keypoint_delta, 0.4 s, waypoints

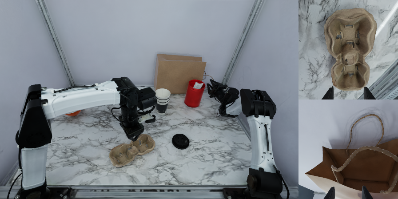R 416 520 806, -35 -21 91, -24 96 13, 34. L -62 508 367, 1 100 2, 52 1 -85, 40. Camera 647, 1 64 77, 100 -2 0

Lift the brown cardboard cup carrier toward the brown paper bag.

R497490505502492495502481499 L500500498494501501499501494
